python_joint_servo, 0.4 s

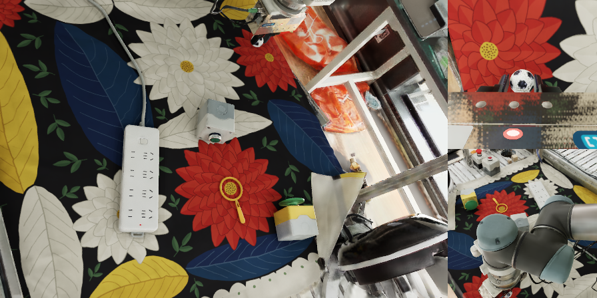R joints 28 -93 117 -115 -91 28, 321 294 52, 0 0 -100, 2 -100 0, 33. Camera 799 -376 760, -24 50 -83, 39 83 39
arm.servo_j([0.489, -1.615, 2.045, -2.015, -1.593, 0.493])
arm.gripper.move(0.033)

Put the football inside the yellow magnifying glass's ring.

arm.servo_j([0.252, -1.520, 1.929, -2.009, -1.584, 0.073])
arm.gripper.move(0.018)
